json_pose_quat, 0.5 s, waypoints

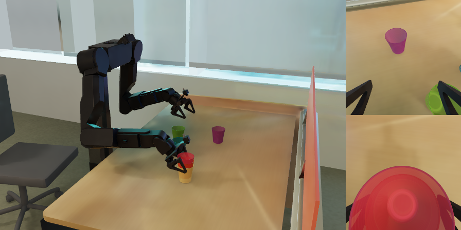R 510 -314 78, 70 11 -71, 15 -99 0, 96. L 374 161 142, 80 -19 -58, -24 -97 -2, 99. Camera 933 -1674 836, -32 88 -34, 94 34 0
{"right": {"position": [0.510, -0.314, 0.078], "rotation": [0.029, -0.921, -0.072, -0.383], "gripper": 0.096}, "left": {"position": [0.374, 0.161, 0.142], "rotation": [0.049, 0.880, -0.113, 0.458], "gripper": 0.099}}

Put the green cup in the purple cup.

{"right": {"gripper": 0.097}, "left": {"position": [0.320, 0.096, 0.121], "rotation": [0.091, 0.894, -0.227, 0.376]}}
